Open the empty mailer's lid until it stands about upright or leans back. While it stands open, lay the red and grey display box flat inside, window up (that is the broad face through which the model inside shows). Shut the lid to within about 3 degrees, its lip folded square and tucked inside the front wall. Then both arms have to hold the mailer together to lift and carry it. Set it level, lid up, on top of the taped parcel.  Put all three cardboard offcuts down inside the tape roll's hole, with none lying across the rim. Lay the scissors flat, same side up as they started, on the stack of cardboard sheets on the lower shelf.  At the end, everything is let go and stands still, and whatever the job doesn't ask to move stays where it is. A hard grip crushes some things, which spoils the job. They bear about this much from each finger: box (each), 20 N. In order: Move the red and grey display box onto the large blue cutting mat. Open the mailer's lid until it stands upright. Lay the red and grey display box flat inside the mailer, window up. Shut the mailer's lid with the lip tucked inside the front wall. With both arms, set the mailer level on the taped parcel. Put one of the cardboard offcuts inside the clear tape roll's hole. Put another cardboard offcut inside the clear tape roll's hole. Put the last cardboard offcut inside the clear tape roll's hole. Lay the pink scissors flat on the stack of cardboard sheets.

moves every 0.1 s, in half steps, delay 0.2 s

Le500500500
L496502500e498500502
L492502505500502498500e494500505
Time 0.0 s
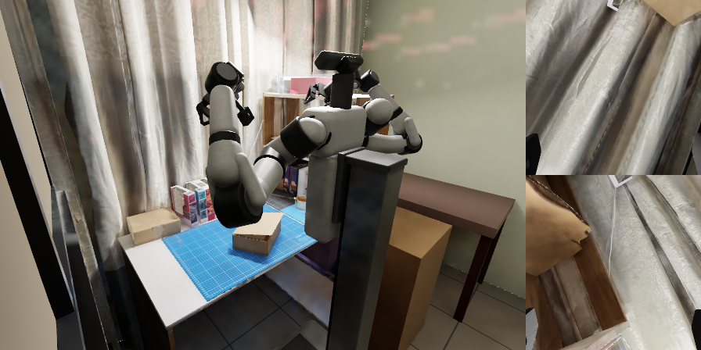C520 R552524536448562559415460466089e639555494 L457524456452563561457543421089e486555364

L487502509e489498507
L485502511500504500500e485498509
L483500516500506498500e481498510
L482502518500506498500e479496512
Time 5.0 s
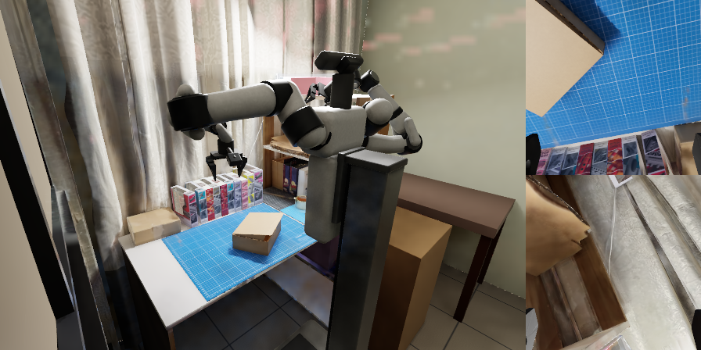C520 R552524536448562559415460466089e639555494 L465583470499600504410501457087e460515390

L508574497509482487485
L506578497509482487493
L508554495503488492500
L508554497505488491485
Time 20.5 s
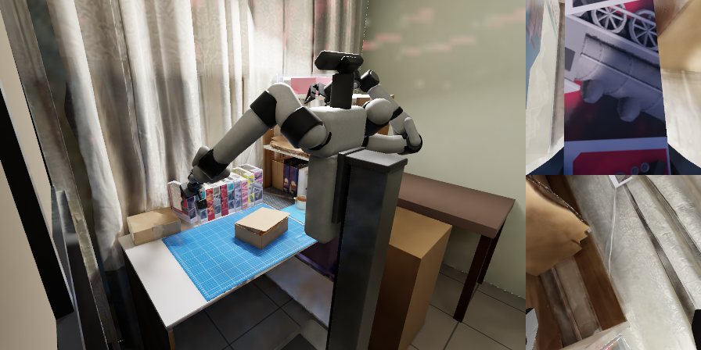C520 R552524536448562559415460466089e639555494 L407626529443565550434500425038e461553429

L524444458
L528446457
L536450459
L542466454
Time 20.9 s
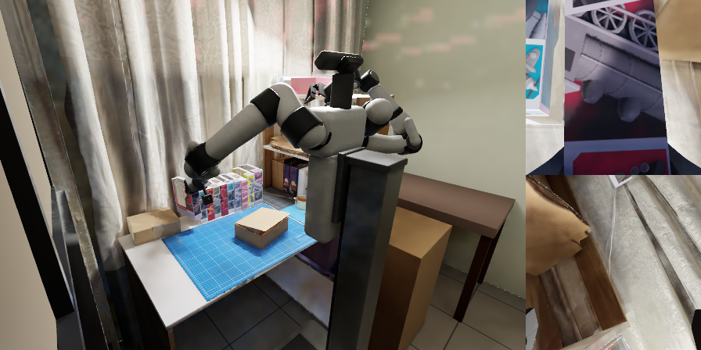C520 R552524536448562559415460466089e639555494 L415616521443565550434500425038e458546417

L546478450
L532490459
L535496461
L542498456
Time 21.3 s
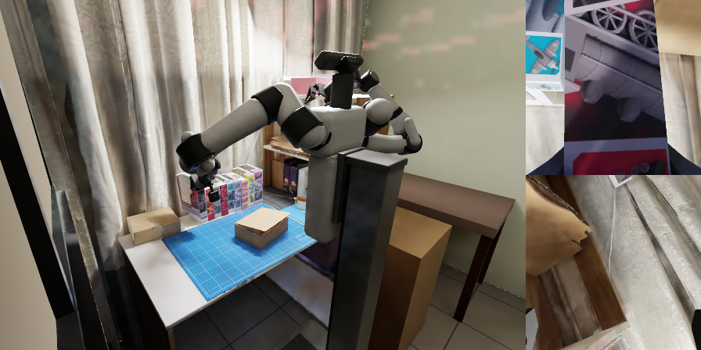C520 R552524536448562559415460466089e639555494 L424611512443565550433499425038e457539407

L546502456
L535506447500494502500
L528506437500490502500
L518504456502492502500
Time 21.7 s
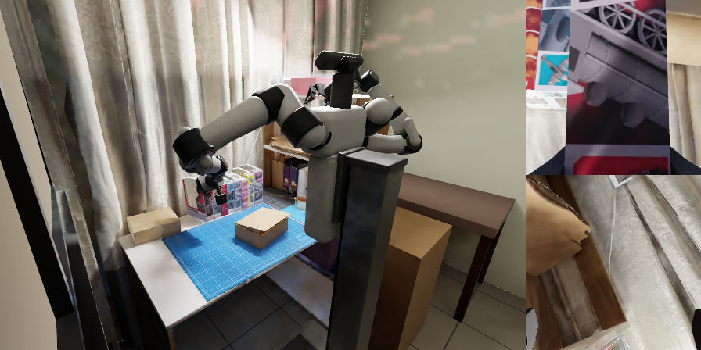C520 R552524536448562559415460466089e639555494 L433611503442565549435500424037e458536400

L502506452502486502500
L491508441502478502500
L494510452500484500500
L485516451500480500500
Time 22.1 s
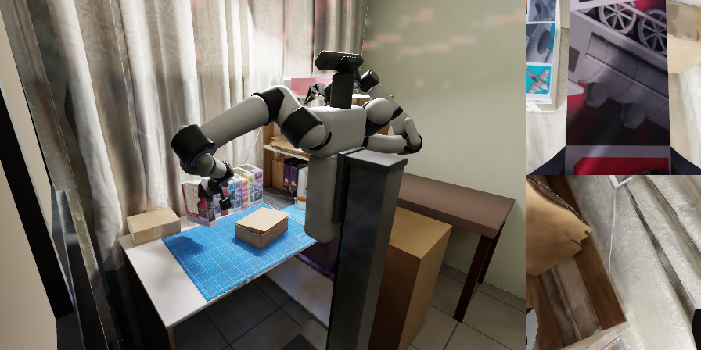C520 R552524536448562559415460466089e639555494 L434611493437564543444500417037e459533394

L477514448502474500500
L475512448500474500500
L475518442500474500500
L474518440502472500500
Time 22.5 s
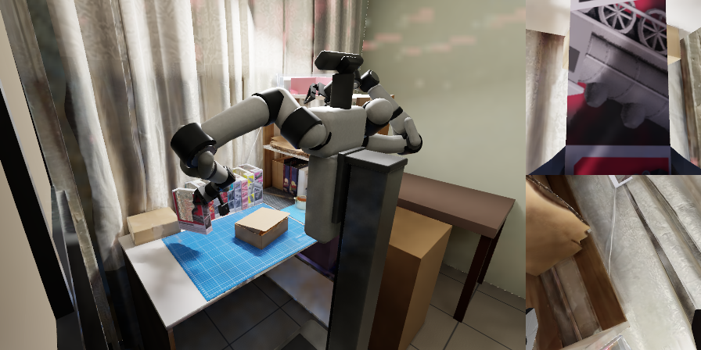C520 R552524536448562559415460466089e639555494 L429614482430564532458499409037e460532391

L477518444500474498500
L475520442498474498500
L470520436500470500500
L470518440500472500500
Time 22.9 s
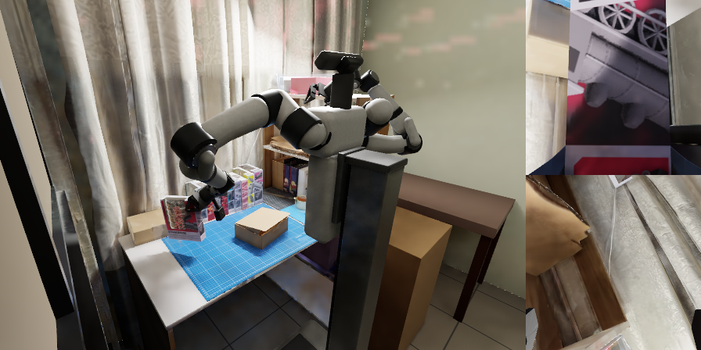C520 R552524536448562559415460466089e639555494 L425617472426565520474500403037e461532389

L470520438500472500500
L470520436500470500500
L471516442498474502500
L473522450498478502500
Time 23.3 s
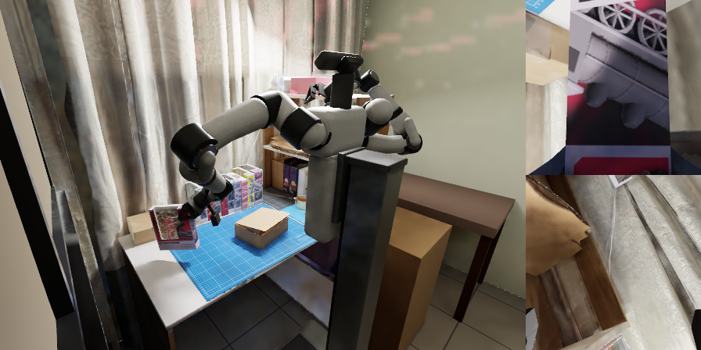C520 R552524536448562559415460466089e639555494 L419620461424565504495500400037e461532388

L478528456502480500500
L486538473502486500500
L499544494
L505546508
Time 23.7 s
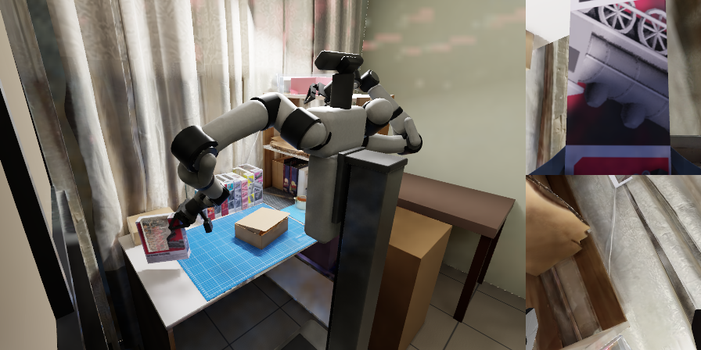C520 R552524536448562559415460466089e639555494 L414624451424564493509499400037e461535388

L503542508
L501532508
L501522508
L501514508502502502533
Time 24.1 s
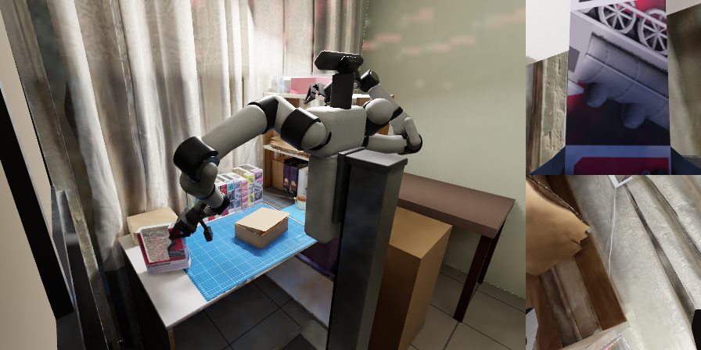C520 R552524536448562559415460466089e639555494 L414632450424565492510498400037e461540389

L502510504502502500533
L505506506502502500521
L505504506
L504506504
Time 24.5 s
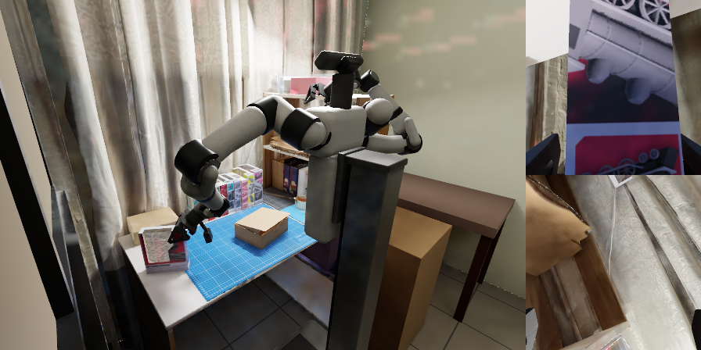C520 R552524536448562559415460466089e639555494 L414633451424564492509499400068e461542390

L504506504
L504504504
L510494503
L516486503
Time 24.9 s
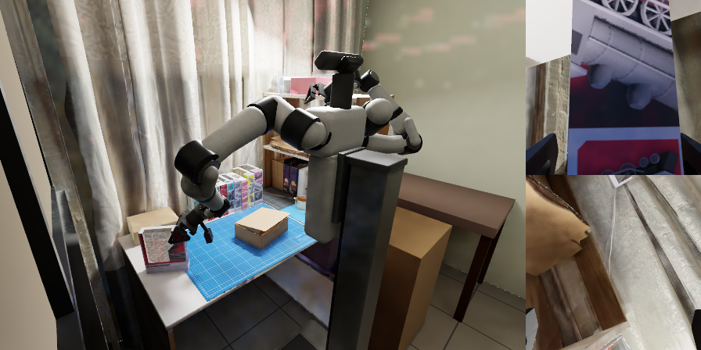C520 R552524536448562559415460466089e639555494 L415633451424565493509499400068e462542390

L536472503
L548458500
L546440502498500502495
L544432500498500502495
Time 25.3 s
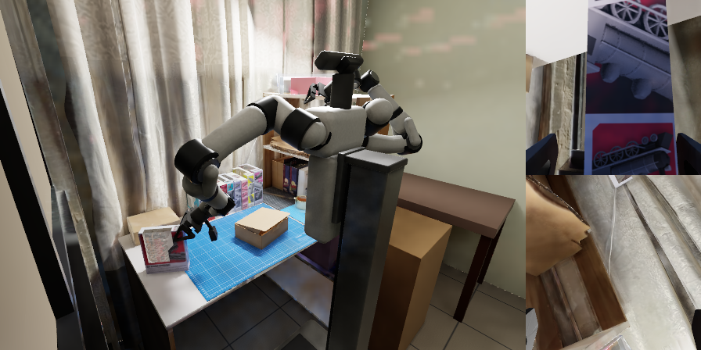C520 R552524536448562559415460466089e639555494 L422630453424565494508500400068e462539389

L540416498500498502491
L538406499500498500491
L524422498498498502491
L514444497498498502491
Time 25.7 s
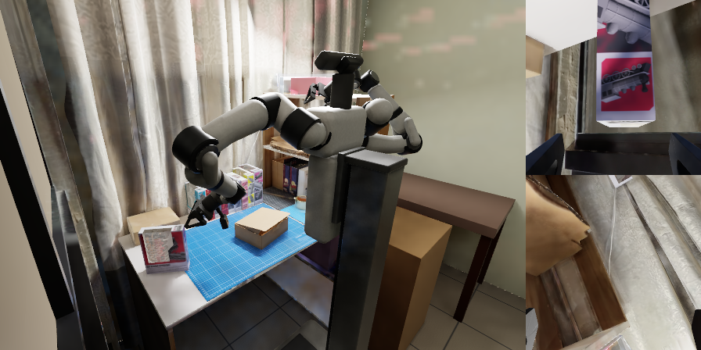C520 R552524536448562559415460466089e639555494 L432615454424565495508501400056e463531386

L507476493498498500491
L505492491496500500491
L501498494496500500494
L501498494
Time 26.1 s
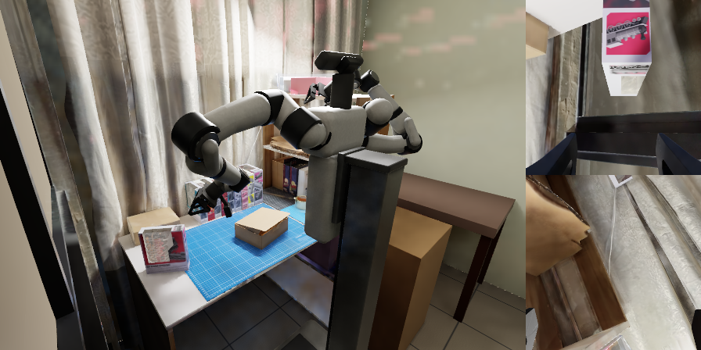C520 R552524536448562559415460466089e639555494 L433608454424564495508501400043e463526385

L501498494
L501498494
L502500496
hold
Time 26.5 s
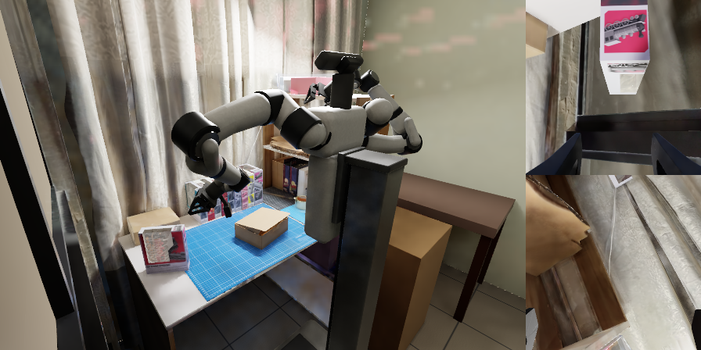C520 R552524536448562559415460466089e639555494 L433608454423564494508500400040e464526385

hold
R498498500e498498504
R490496499502494498500e497494512
R478492496502486496500e492486527
R465486491504480496500e488476539
R457478488507476493500e484466550
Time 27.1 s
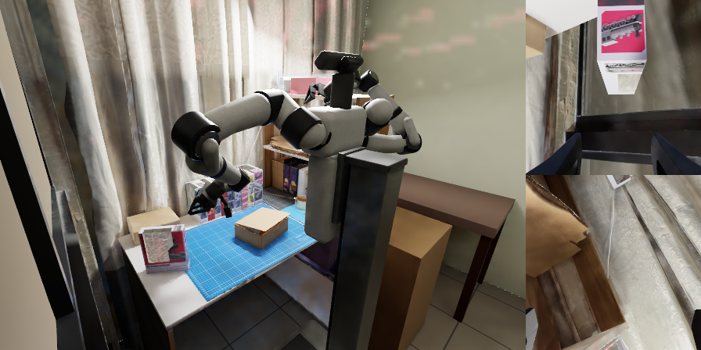C520 R550524536446563556416462462089e638552498 L433608454424564494508500400040e464525384

R450474482507470491500e479456556
R446470477509466487500e475444560
R445466473511466485500e473432561
R447464469512466483500e473420555
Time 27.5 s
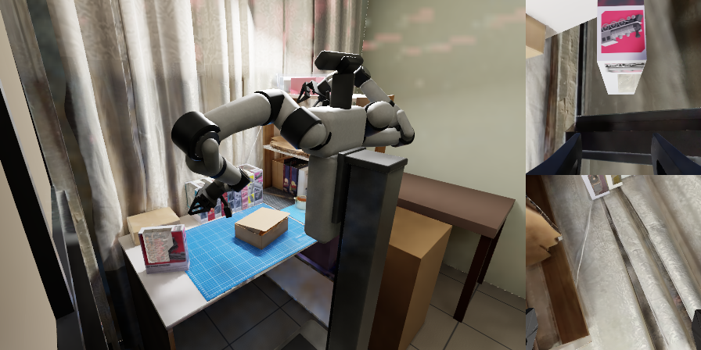C520 R541522533442565548421469447089e635545506 L433608454424564494508500400040e464525384

R451466464514466481500e474410547
R459466464514468479500e475402536
R467468465514472475500e476396524
R475470466514476475500e479392512
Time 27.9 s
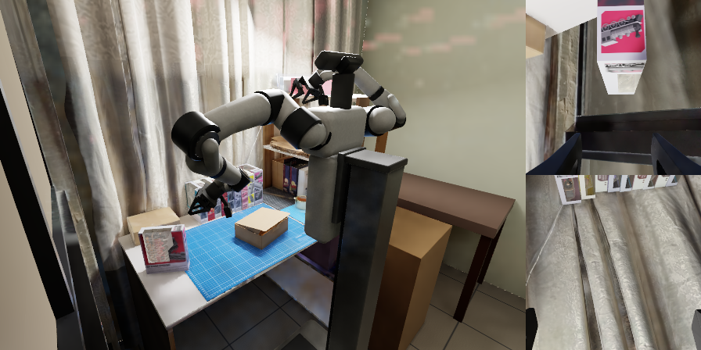C520 R531517527441571539432484428089e630529515 L433608454424564494508500400040e464525384

R483472467514478473500e482392500
R491476471512482473500e485396489
R500476476512488475500e492402479
R508472475514490479500e497408466
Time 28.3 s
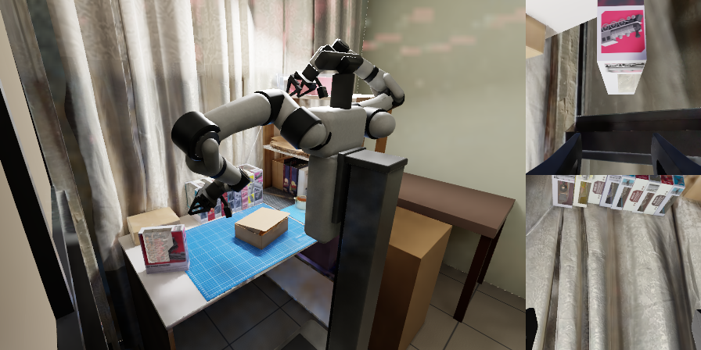C520 R528513522451579536442501419089e626510516 L433608454424564494508500400040e464525384

R514470479516494480500e500416456
R518472482514498483500e504428451
R521476486509500485500e504440451
R519482488505500488500e506454457
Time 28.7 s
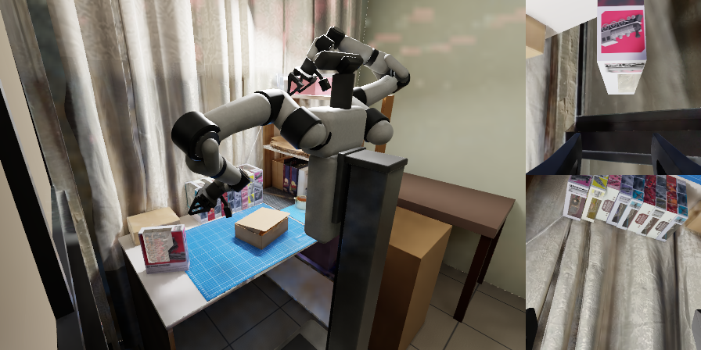C520 R530509519461583541447516417089e626494509 L433608454424564494508500400040e464525384

R517480488505500491500e505464461
R513486491e505474469
R507490493e504486482
R504492496e501492490
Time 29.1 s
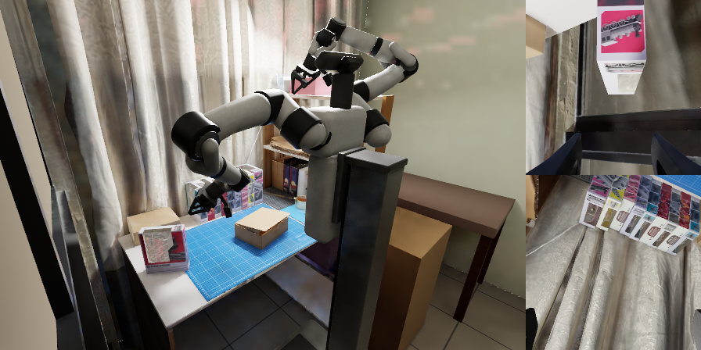C520 R534507517467585542447520417089e626486503 L433608454424564494508500400040e464525384

hold
hold
hold
hold
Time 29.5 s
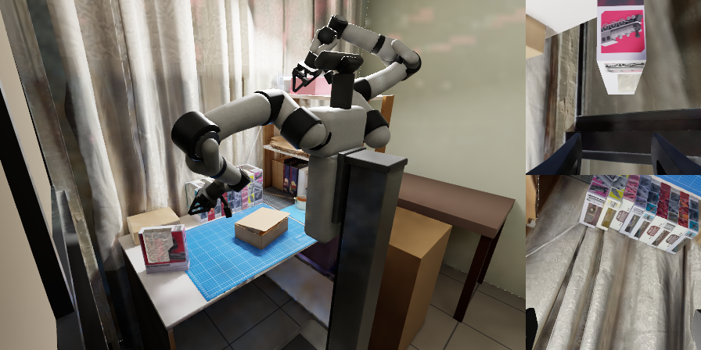C520 R534505517467584543447521418089e627485501 L433608454424564494508500400040e464525384

R500502500500502498500e499492492
R498502504498504500500e499492492
R497504510496506502500e502496496
R495504514494508505500e504498496
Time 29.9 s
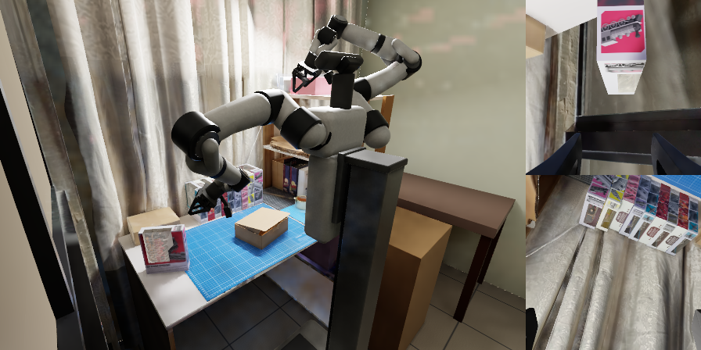C520 R534506517467584542447521418089e627484500 L433608454424564494508500400040e464525384

R493502515491510509500e503498494
R491506517489510509500e505500493
R490506519491512511500e505500493
R490508521489514513500e507500491
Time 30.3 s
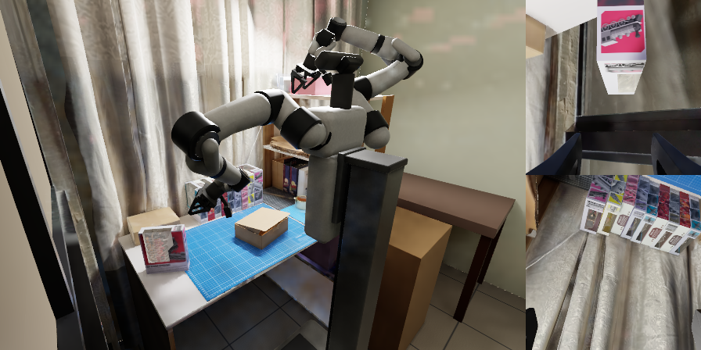C520 R534508520467586539441514420089e628484499 L433608454424564494508500400040e464525384

R488510523489514513500e509500489
R486510521489512515500e509500489
R488516525488512517500e509502489
R488518525490512517500e511504487
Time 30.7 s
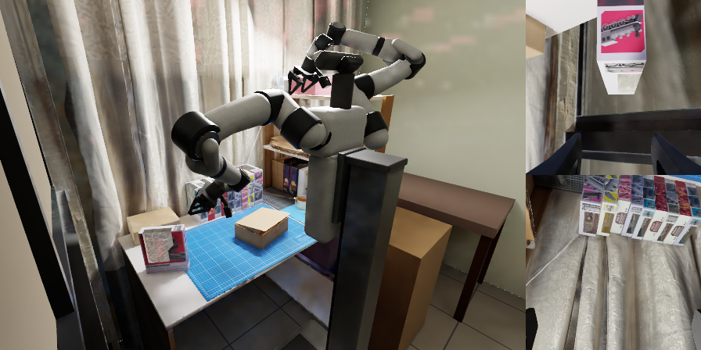C520 R532511525463586535433502426089e629484497 L433608454424564494508500400040e464525384

R484514520494510519500e509502487
R484518518494510519500e509504487
R486522517493508517500e509506487
R485522513494506519500e509506487
